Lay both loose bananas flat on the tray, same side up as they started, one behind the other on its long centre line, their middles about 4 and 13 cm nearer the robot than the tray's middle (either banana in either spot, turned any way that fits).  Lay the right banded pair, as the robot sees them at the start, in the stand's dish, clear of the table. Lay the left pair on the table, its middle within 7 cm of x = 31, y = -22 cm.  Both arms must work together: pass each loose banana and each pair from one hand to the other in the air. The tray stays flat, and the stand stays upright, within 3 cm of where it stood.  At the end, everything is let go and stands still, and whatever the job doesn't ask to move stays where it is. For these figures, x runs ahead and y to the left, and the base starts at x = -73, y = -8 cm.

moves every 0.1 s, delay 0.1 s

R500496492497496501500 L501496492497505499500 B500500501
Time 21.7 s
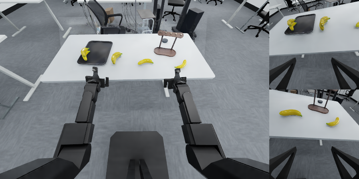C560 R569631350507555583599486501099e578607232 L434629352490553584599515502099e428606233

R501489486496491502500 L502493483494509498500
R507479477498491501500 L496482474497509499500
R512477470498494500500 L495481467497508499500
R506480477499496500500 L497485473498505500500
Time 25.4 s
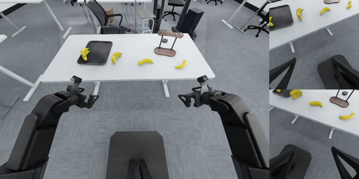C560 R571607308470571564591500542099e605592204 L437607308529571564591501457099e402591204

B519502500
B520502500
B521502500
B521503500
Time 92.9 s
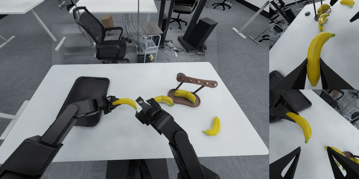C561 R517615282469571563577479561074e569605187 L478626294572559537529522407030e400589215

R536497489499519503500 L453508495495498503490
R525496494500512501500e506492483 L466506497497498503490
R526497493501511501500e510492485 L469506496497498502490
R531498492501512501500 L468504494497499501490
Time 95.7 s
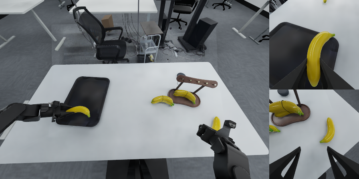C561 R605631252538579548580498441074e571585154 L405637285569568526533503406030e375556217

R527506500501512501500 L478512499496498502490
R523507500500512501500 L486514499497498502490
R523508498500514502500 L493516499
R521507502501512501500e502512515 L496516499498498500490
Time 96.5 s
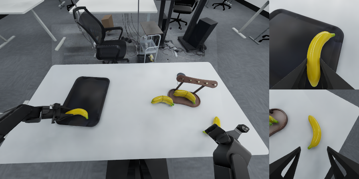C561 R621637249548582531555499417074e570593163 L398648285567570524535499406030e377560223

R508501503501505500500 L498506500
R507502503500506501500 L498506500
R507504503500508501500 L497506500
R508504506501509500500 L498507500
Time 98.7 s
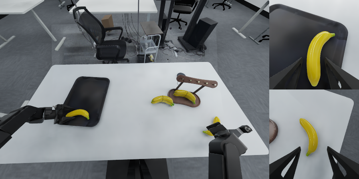C561 R624640249551583522540500408074e569598171 L398651285567570524535499406063e378562225

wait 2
R506510503 L498495499
R511520507499499500500 L496489498
R513528505 L493482497
R513528502 L490476496
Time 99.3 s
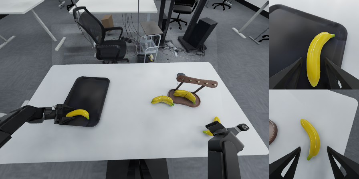C561 R627645252551583524542500409074e571599173 L398649285567570525536499407063e377561224

R510525498 L489475496
R510521496 L492476496
R508512495499501500493 L497484498
R505506494499501500493 L498492498
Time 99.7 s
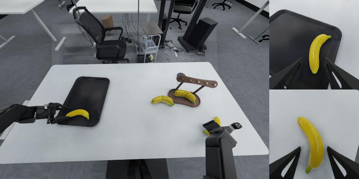C561 R629653254550583523543500409072e572600176 L394642284566571525536499407063e375556222

R504502495499502500495 L501496499
R503501495 L501497498
R503501495 L501496498
R503501496 L501497498
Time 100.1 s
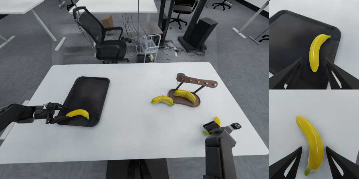C561 R630653253550583523542500409067e572600176 L394642283567570525535499406063e375555221

R501501497499500500492 L499497499
R500501498499500500492 L498497500
L499498500
hold
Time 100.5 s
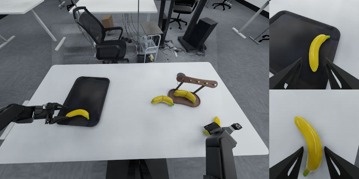C561 R630653253550583522541499409059e572600176 L394641283567570525535500406063e374555221

hold
hold
R500500499500500500460
R500500500500500500460
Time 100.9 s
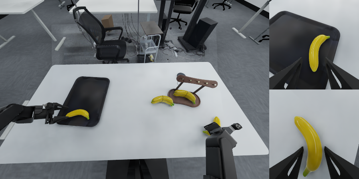C561 R630653253551583522541499409045e572600176 L394641283567570525535500406063e374555221

R500500500500500500460
R500500500500500500467
R500500500500500500468
R500500500500500500468
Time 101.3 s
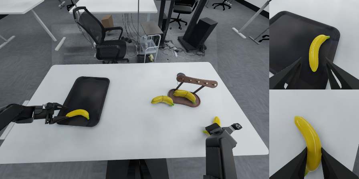C561 R630653253551583522541499409034e572600176 L394641283567570525535500406063e374554221

R500489500 L502494501502502500512
R500478500 L505488501503503500512
R499468505503493498490 L510483503504504500507
R498465506504487495490 L514482505505504500500
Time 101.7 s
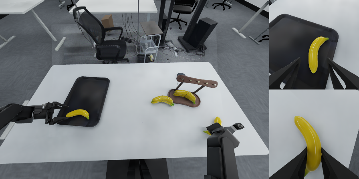C561 R630647254550583524544499410034e574599174 L396638283568570525532502405074e374553219

R490470504502483495490 L523482507506504499500
R480475511502481496490 L529482508506505499500
R472478516503480496490 L533482509505505499500
R468479518504480496490 L535483511505504499500
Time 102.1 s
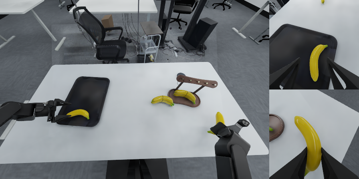C561 R626638256548579537564497423034e578594167 L406631286569567526528508404074e373552217

R476486511502487498490 L525490506504503499500
R476487512502489497490 L526493505503503498500
R471486516502486496490 L527495505502502499500
R467488516502486498490 L528492507504503498500
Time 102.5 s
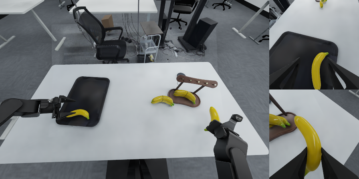C561 R616633262544576547577495436034e579592164 L415627289569567526525512404074e374553216

R468488515502488498490 L528491508504503498500
R466488517502487497490 L526492509503502499500
R461489519502486498490 L530491510504502498500
R474492512502491500490 L520493509504502498500
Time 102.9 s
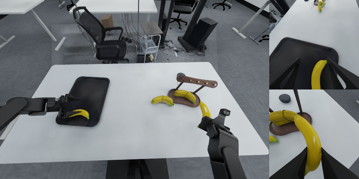C561 R605630268539574555586491450033e580592165 L424626290571566526522514403074e375557215

R475492513502491500490 L519492510504502498500
R470491516502489498490 L520493511503501500500
R461490520503487498490 L529490512504502498500
R472491515503492500490 L523493508504502498500
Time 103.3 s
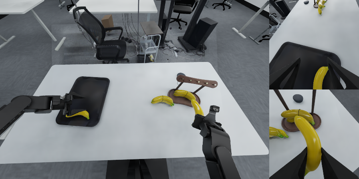C561 R595629272534573559592488462033e580593166 L431623292571565526521517404074e377560216

R472490517503492500490 L521493509503502499500
R467490519503490498490 L523494509503502499500
R459490523504488499490 L529491511504502498500
R471492517503492501490 L523495506502502498500
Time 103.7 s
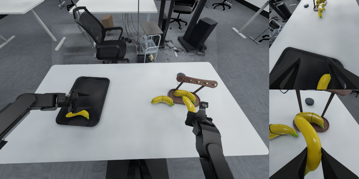C561 R585627278529571565595485474033e581595170 L439621295572564527519520404074e379564217

R470493516502492501490 L522495507502502498500
R466492518503490500490 L523495509503502499500
R458492522503489500490 L531493509504503498500
R471495514502493500490 L523496507503502499500
